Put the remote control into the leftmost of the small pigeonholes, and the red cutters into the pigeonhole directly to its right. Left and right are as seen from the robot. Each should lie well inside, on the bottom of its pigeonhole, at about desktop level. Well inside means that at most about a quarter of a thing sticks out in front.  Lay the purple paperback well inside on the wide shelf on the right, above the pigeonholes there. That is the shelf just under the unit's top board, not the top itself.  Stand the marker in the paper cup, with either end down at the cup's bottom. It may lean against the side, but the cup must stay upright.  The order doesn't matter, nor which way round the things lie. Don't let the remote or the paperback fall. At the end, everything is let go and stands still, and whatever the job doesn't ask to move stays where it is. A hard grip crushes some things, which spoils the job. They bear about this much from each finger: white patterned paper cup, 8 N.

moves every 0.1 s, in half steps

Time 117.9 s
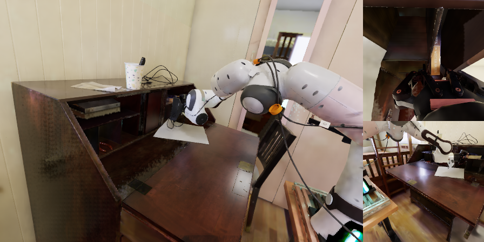C519 R504567543462501593499400501047e575510398

R509492478
R519494455
R529490429501500502519
R538484408500500502519
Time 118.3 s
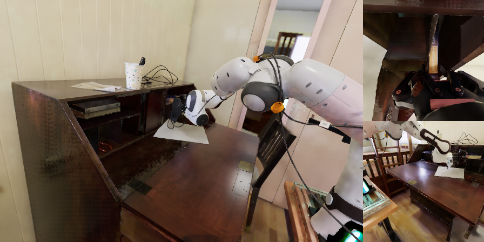C519 R505566539463500593499400499055e573506394

R537484422498500501517
R544462418497500503507
R548442417
R550434419
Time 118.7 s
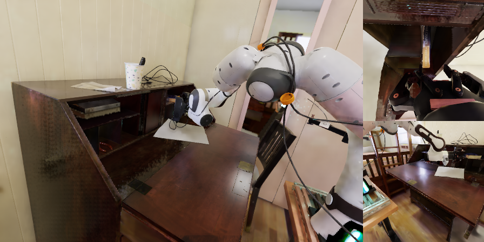C519 R509560529463499593498400498067e571496384

R548434419
R537456437
R528478457
R520494474
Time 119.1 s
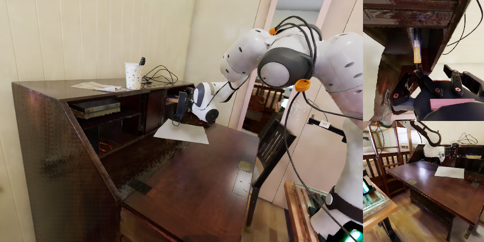C519 R512553522463500593499400500067e573486378

R514502485
R509504488
R505502489
R502500490
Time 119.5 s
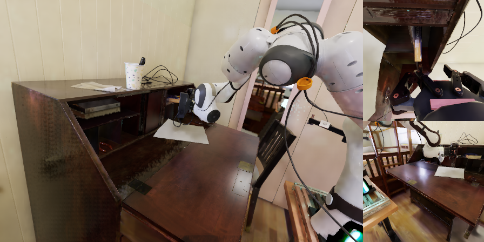C519 R514554521463500593499400500067e574485377

R500498492
R499498496
hold
hold
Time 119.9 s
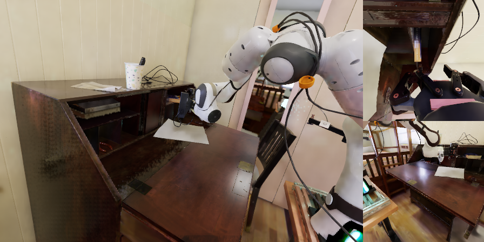C519 R514553520462500593500400500067e574484377

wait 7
R501500504
hold
hold
hold
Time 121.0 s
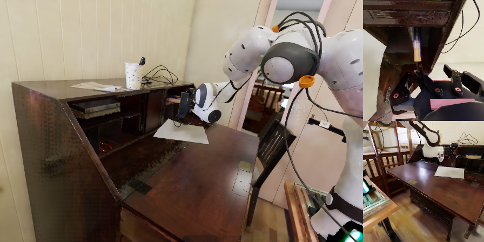C519 R514553520463500593500400500067e574484377

hold
hold
hold
hold
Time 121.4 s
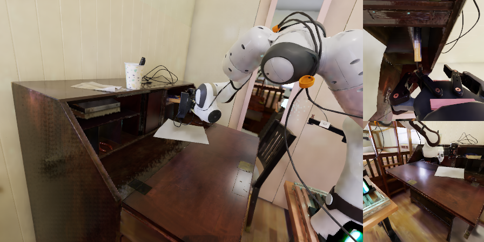C519 R514553520463500593500400500067e574484377

hold
hold
hold
hold
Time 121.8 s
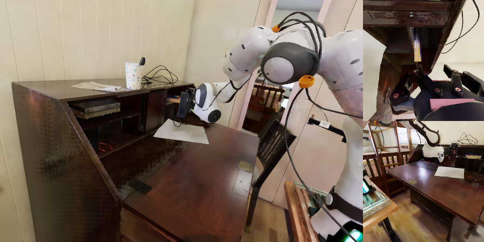C519 R514553520463500593500400500067e574484377

hold
hold
hold
hold
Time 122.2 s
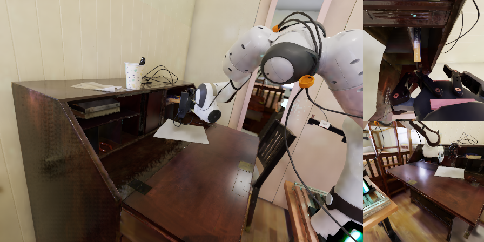C519 R514553520463500593501400500067e574484377

done
